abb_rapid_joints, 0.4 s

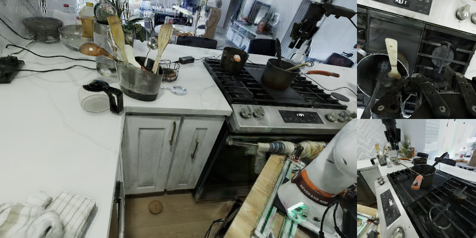R joints -6 -12 -40 -103 -6 95 -18, 332 -393 291, 3 -1 -100, 47 89 1, 38. Camera 214 620 451, 43 -65 -63, -74 -65 16
MoveAbsJ [-5.7,-12.5,-40.2,-102.6,-6.2,94.9,-17.9], vmax, fine, tool0;
g_MoveTo 37.8;

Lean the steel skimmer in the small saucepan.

MoveAbsJ [-2.6,-17.5,-36.2,-108.5,-6.9,98.4,-21.2], vmax, fine, tool0;
g_MoveTo 37.7;
